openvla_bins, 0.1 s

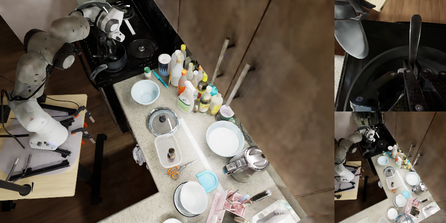R -429 -368 1445, -43 67 61, -57 -72 39, 9. Camera 1185, 2 -47 -88

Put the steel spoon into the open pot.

128 128 128 128 128 128 0
